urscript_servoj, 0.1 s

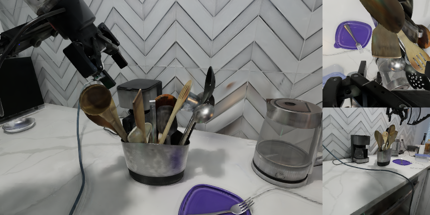R joints -19 -29 9 -124 -13 126 63, 510 -123 350, 41 -34 -85, 88 40 26, 87. Camera 224 -418 436, 78 50 -38, 54 -84 -2
servoj([-0.3377, -0.5062, 0.1580, -2.1675, -0.2224, 2.1911, 1.1075])
rq_move(1)

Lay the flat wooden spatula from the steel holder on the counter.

servoj([-0.3478, -0.4839, 0.1600, -2.1872, -0.2284, 2.2257, 1.1253])
